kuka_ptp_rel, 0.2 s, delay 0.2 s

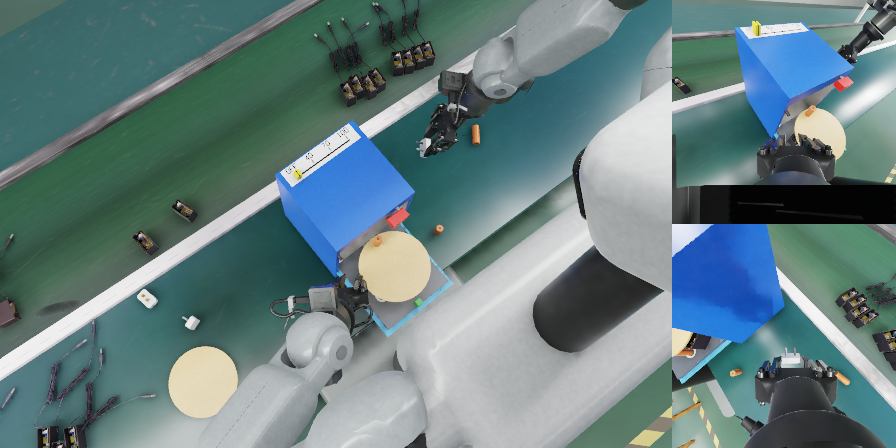R joints -120 -55 34 109 101 -6 -9, 386 -236 108, 9 27 -96, 79 -61 -9, 42. L joints 31 -13 50 -141 -83 25 -33, 232 89 169, 34 -48 -81, -53 -81 25, 31. Camera 89 247 1242, 22 -18 -96, -58 -81 1

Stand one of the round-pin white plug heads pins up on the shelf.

R: PTP_REL {A1 1.51, A2 3.74, A3 -2.95, A4 2.22, A5 -3.69, A6 4.51, A7 0.86}
R: GRIP(30.7)
L: PTP_REL {A1 -1.85, A2 -0.58, A3 -1.45, A4 1.68, A5 -7.20, A6 3.10, A7 -3.02}
L: GRIP(40.3)
